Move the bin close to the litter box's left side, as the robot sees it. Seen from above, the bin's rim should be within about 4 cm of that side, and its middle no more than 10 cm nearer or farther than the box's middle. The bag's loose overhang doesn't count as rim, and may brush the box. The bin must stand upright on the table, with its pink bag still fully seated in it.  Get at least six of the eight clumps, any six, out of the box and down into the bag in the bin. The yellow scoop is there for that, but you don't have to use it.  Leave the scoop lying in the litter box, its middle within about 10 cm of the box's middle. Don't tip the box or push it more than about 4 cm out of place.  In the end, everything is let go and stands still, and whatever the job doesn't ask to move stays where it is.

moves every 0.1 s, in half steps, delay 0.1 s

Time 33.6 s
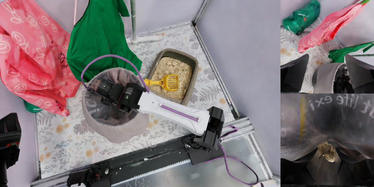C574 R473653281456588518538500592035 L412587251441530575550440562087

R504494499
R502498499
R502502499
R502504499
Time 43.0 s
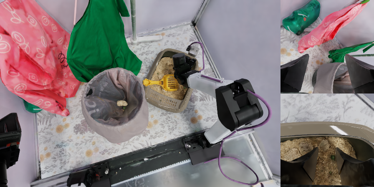C574 R567681347540553575589497455041 L412587251441530575550440562087

R495522509499494504500
R495524509498494506500
R493526508498494506500
R493526508498494506500
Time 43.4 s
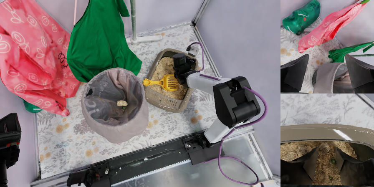C574 R568683349540552575589497454041 L412587251441530575550440562087

R490520505498494506500
R489514503498494506500
R489510503498494506500
R489510501496494505500
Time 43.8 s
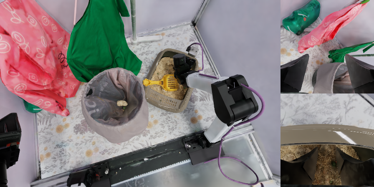C574 R569684349540552575589498454041 L412587251441530575550440562087

R489510501496494505500
R492510500497496503500
R492508498
R494508498
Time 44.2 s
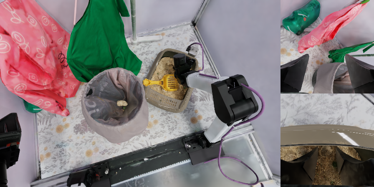C574 R568685350538552576590499456041 L412587251441530575550440562087

R495508496
R497508497
R497508495
R497508495
R497508495
R497508495
R499506496
R499506496
R501506496
R501506496
R501506496
R501506496
R501506496498500499494
R502506494498500499494
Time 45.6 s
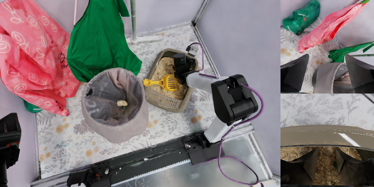C574 R568685350538553576590500456040 L412587251441530575550440562087

R502506494498500499488
R502506494496500499488
R504506495496500499488
R504506495498500499488
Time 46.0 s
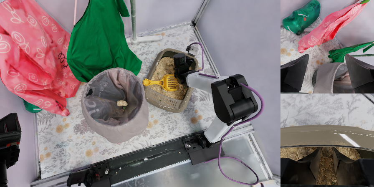C574 R568685350538552576590500456026 L412587251441530575550440562087

R502506494498500499488
R502506494498500499488
R502506494498500499494
R504506495498500499494
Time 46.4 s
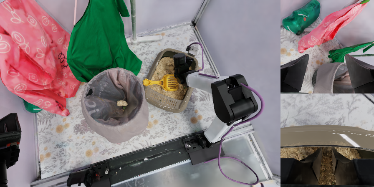C574 R567685350538552576590500456023 L412587251441530575550440562087

R498492491498500499494
R495476488498500499504
R490454476
R484430468
R468392453500494500500
